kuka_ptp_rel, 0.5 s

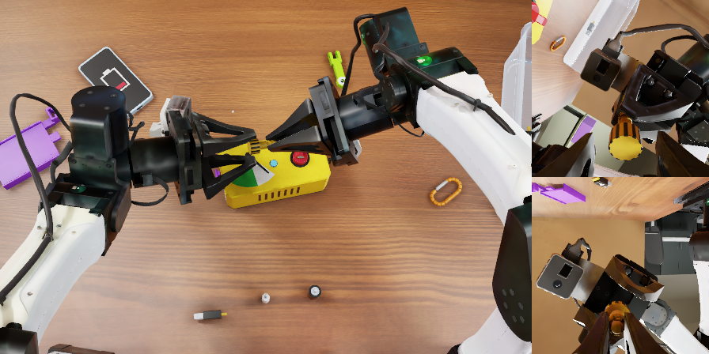R joints 17 104 76 -49 -69 102, 297 8 202, -19 92 -34, -98 -21 -1, 9. L joints -10 79 36 14 65 -93, 287 45 203, 21 -96 -20, 53 -6 84, 35. Camera 19 35 906, 31 -2 -95, -1 -100 1

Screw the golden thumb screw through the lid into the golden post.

R: PTP_REL {A1 0.04, A2 -0.01, A3 0.05, A4 -0.19, A5 0.16, A6 0.00}
R: GRIP(19.8)
L: PTP_REL {A1 -0.04, A2 0.02, A3 0.17, A4 -0.06, A5 -0.09, A6 -0.06}
L: GRIP(0.0)
